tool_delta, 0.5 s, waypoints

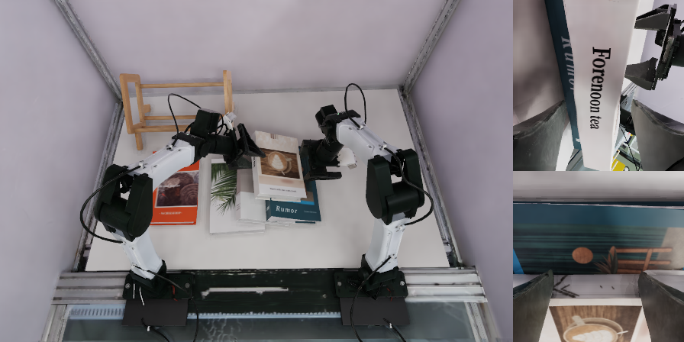R 122 877 485, -21 98 -2, 8 -1 -100, 81. L -41 820 493, 78 58 24, 58 -81 5, 62. Camera 965, -4 88 48, 100 4 0

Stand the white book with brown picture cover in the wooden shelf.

R501500501500499500500 L503503532493502499460
